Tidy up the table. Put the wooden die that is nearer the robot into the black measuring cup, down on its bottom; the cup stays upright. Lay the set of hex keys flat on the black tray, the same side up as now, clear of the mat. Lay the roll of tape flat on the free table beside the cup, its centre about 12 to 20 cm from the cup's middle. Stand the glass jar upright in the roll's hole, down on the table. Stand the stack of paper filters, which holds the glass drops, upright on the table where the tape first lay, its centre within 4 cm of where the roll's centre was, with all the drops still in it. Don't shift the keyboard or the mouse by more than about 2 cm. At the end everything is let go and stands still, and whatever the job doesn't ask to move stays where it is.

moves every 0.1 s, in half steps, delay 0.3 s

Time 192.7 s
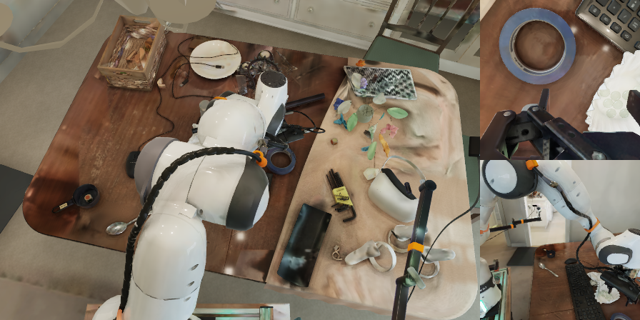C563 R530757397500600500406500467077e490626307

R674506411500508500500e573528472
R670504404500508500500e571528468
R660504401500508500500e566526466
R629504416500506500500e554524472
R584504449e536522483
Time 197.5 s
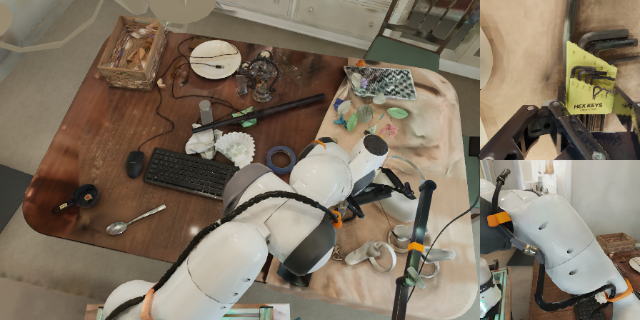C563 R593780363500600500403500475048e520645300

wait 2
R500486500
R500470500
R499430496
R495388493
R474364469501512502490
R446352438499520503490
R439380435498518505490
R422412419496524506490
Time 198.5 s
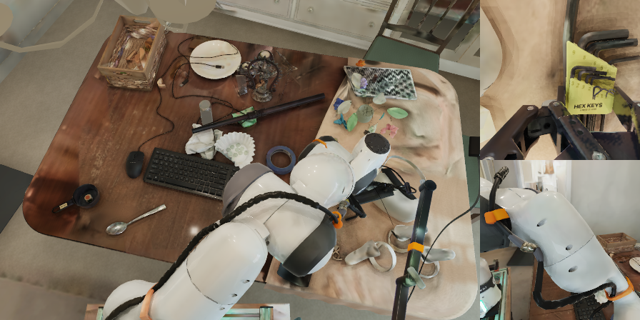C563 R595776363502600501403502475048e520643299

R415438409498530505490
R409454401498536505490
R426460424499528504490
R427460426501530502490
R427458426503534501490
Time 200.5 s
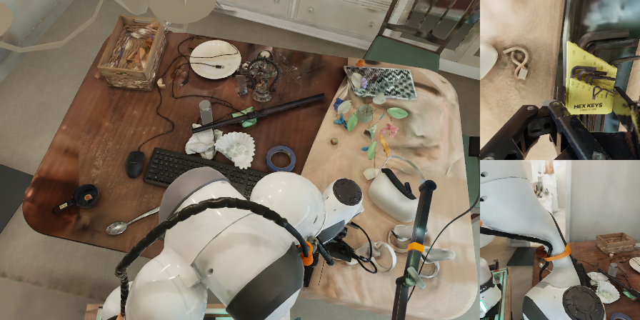C563 R563762321500600498405501532048e499610280

R470468481504514499490
R474468486504510499490
R480468490504510499490
R481468494504508499490
R483468495506508498490
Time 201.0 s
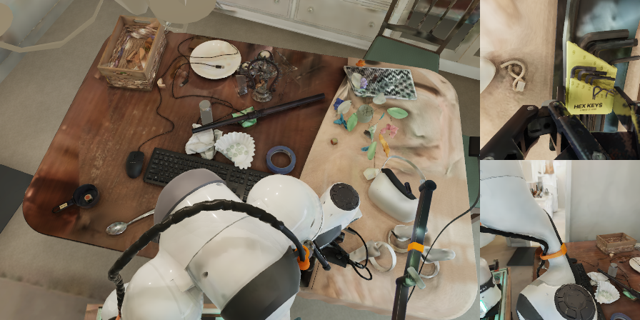C563 R561762318500600498407500536048e498609279

R483468495504508499490
R486470496504506499490
R489472500
R494480502
R498490501
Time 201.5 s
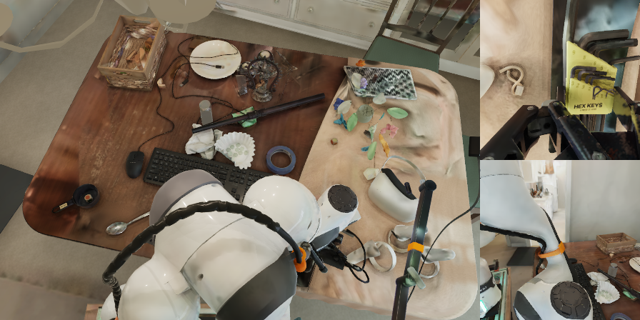C563 R560761317500600498408500539048e496608278

hold
R502504499
R504506501
R503506501
R503506501
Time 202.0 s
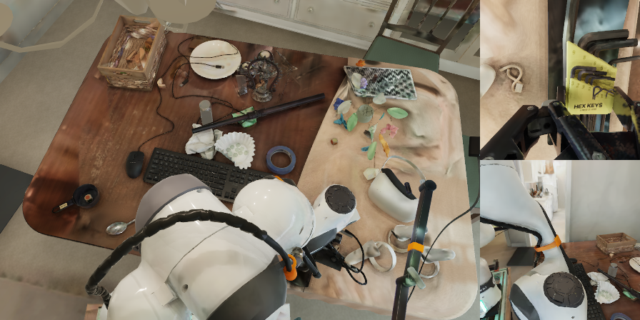C563 R558757317501600500408501540048e493605275

R503506501
R503506501
R504506501
R504504501
R505504502
R506502504
R505500502
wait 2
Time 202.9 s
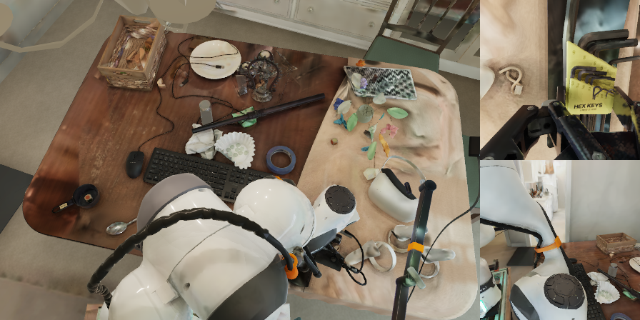C563 R558758317500600500408501540048e494606276

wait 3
R500506500
R500514500
R503536501500502500490
R505554502
R508570506502504499490
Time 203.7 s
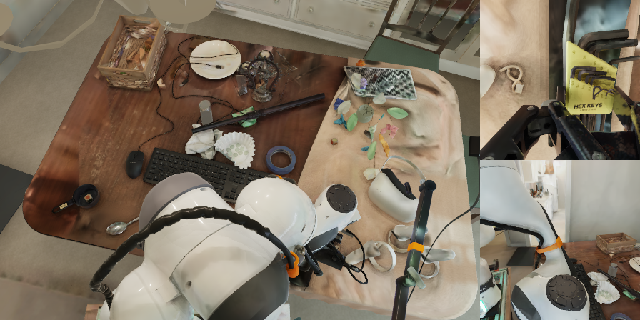C563 R559758317500600499408500540048e494606277

R510580509
R509580507
R509574507
R510558505505500496490
R510544505504500494490
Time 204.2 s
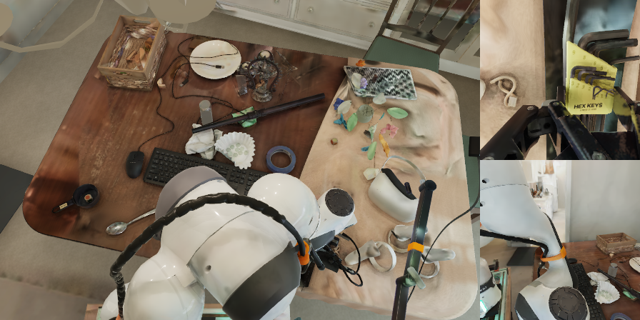C563 R558767316498600498409499542048e499611281

R510526505504500494490
R508512506504500494490
R507504508505500496490
R507504508505500496490
R506504506505500496517
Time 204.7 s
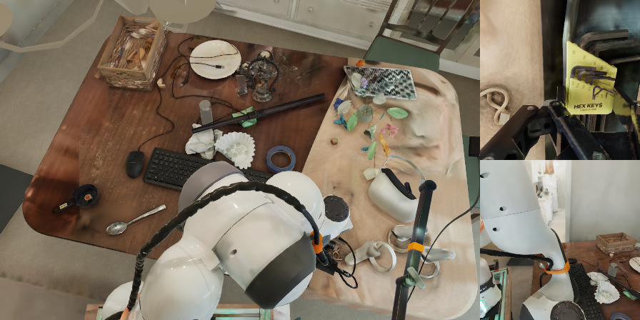C563 R558776316498600498409499542048e505616286

R504504505505498496517
R503504503503498497517
R500504500501500497512
R494506496
R494506496
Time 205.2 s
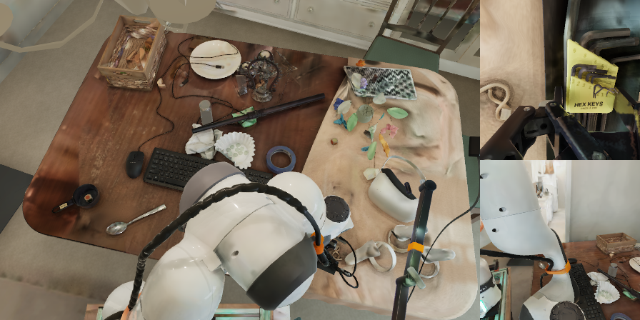C563 R559776317499600500409499542057e505617285

R492506496
R494504496
R495500498
R497498497
hold
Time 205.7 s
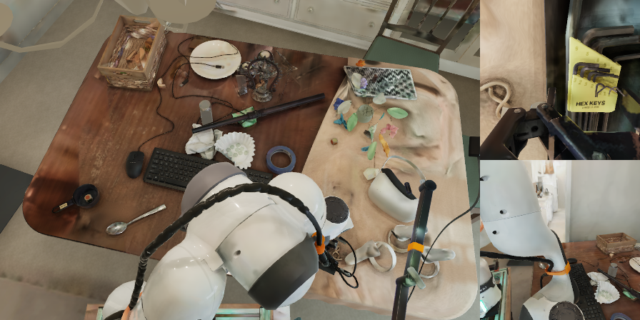C563 R559777317500600500409500542065e506617286

hold
R498478501
R498460501
R499420509
R495382517
R488380521
R484390521
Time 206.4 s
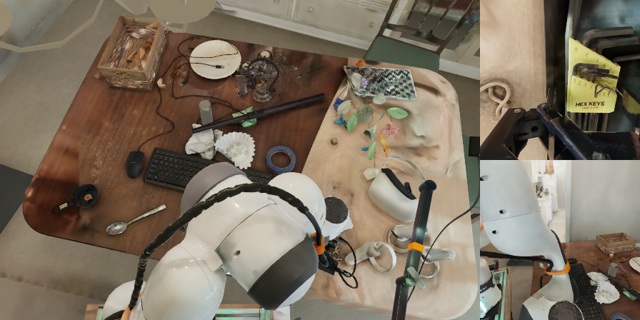C563 R559776317500600500409500542065e506617285

R482426509
R483460493495500504500
R486484486495500504500
R490494482493500505500
R492494484492500503500
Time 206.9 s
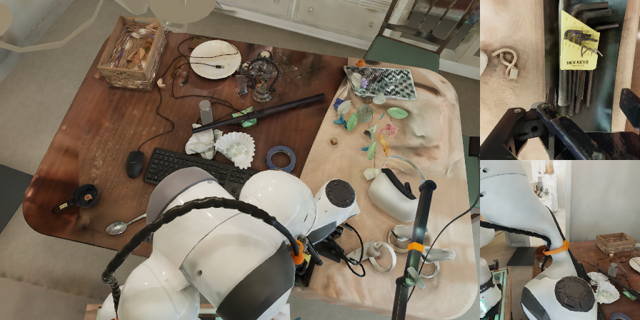C563 R560759324502600503409500542065e496608280

R493492487494500502500
R495490491
R497490497
R497492499
R497494499
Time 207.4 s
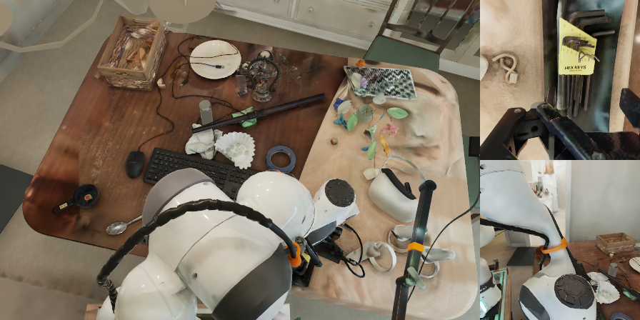C563 R559759322501600501409500542065e495607279

hold
hold
hold
hold
hold
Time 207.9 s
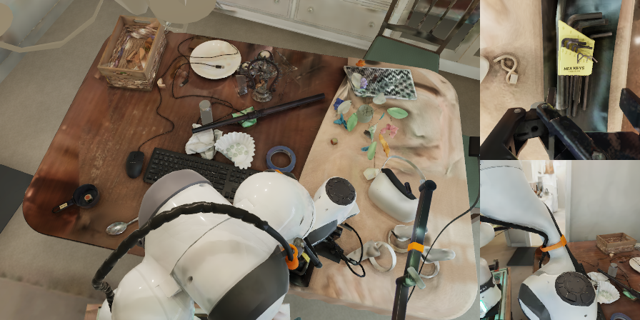C563 R559758322500600500409500542065e494607278

hold
R507502513500496500500e505504507
R513502542500488500500e509512520
R524502587500476500500e518526538
R532504639498460501500e528542562
R537512688498448501500e539564586
R531522725498438501500e546584607
R519534746497432503500e547602619
R504542751497430503500e544614624
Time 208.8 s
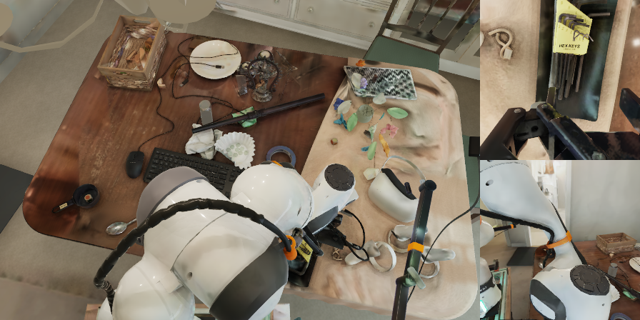C563 R559755332501600500405501531065e494608281

R490548746497432503500e539622622
R479550726499438503500e533622611
R474548696499444504500e526616597
R477544657499454504500e522604579
R489540612499468504500e521584558
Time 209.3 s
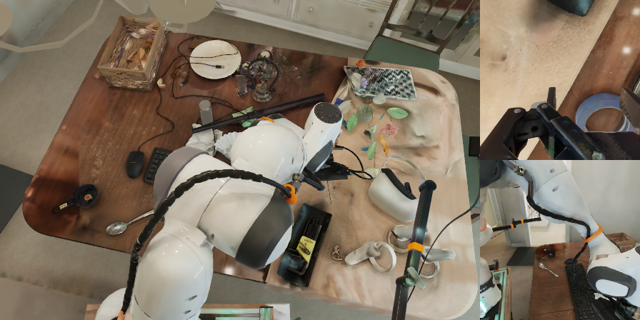C563 R557754374502600500400502491065e497620297

R501534568499480504500e520562538
R507530538499488504500
R510528522501492504500
R508524516501494504500
R507524513
